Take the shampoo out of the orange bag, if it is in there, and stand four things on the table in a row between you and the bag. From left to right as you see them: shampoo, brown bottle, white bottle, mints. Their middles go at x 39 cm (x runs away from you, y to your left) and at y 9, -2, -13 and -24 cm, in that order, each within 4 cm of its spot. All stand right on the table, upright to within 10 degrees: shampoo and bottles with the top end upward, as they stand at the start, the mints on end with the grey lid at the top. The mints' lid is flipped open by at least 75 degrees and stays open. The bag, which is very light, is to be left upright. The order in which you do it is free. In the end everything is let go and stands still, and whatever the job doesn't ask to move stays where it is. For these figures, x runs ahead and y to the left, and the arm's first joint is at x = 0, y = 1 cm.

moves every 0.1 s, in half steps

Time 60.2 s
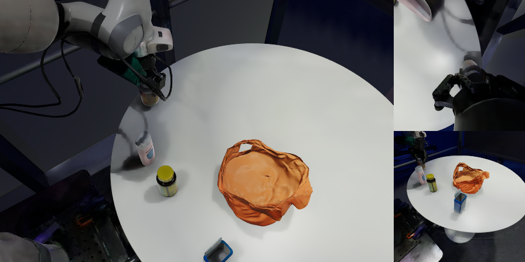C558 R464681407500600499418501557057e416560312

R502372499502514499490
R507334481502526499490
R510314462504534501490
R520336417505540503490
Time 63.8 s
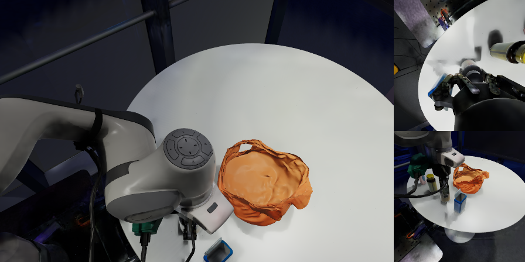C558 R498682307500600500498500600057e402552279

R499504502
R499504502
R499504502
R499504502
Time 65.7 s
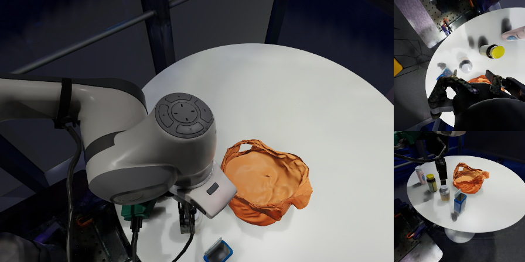C558 R496661309500600502498498600085e390553274

R488424474
R493448477
R498462478
R500468479
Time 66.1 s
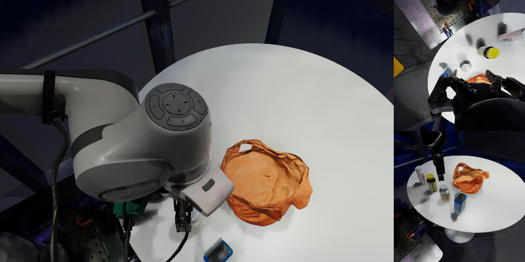C558 R495656308500600502498498600085e386553272

R502470479
R503472480
R502480487
R500490494
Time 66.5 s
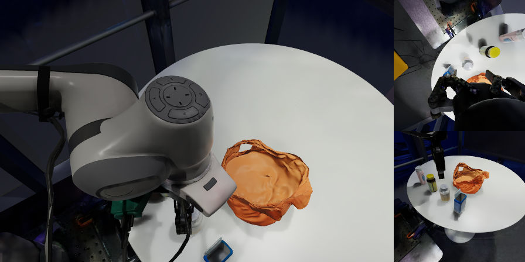C558 R496653306500600500498500600085e385554272

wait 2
R498506501
R498506501
R500506500
R500504500
R500504500
R500506500
R500504500
R501504502
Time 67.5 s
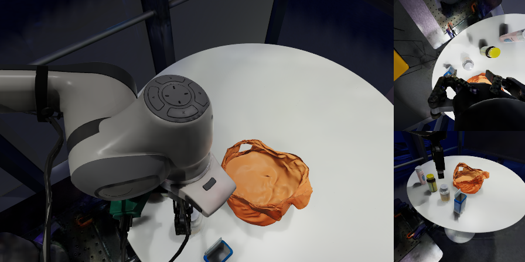C558 R495653306500600500498500600085e385554272

hold
hold
hold
hold
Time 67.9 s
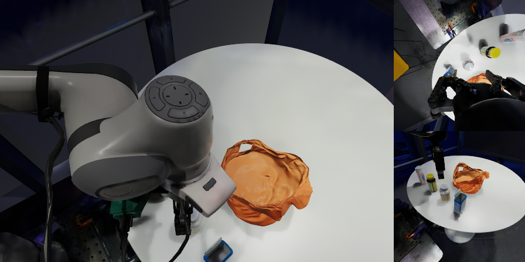C558 R495653306500600499498501600085e385554272

hold
hold
hold
hold
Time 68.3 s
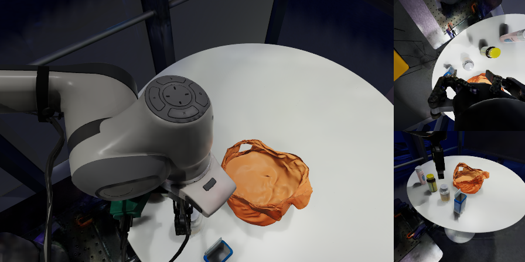C558 R495653306500600499498501600085e385554272

hold
hold
hold
hold
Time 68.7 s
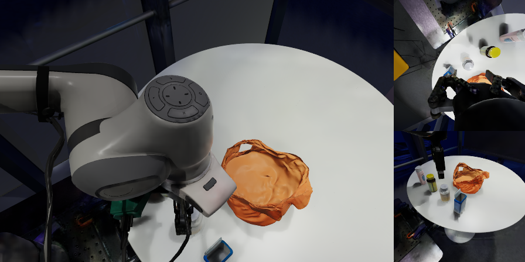C558 R495653306500600500498500600085e385554272

done
